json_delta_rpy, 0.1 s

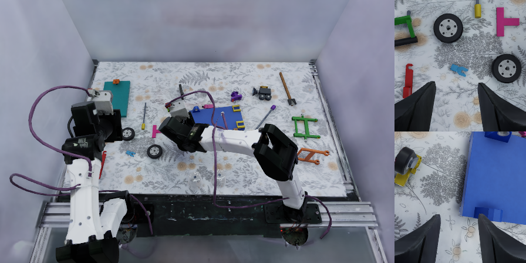R 312 82 95, 82 8 -56, 25 -94 24, 36. L 235 325 222, 76 0 -65, 0 -100 0, 40. Camera -194 36 937, 50 1 -86, 0 -100 -1

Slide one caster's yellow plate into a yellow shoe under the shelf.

{"right": {"position": {"x": 0.3, "y": 3.9, "z": -0.3}, "rotation": {"roll": 2.4, "pitch": -0.7, "yaw": -3.3}}}
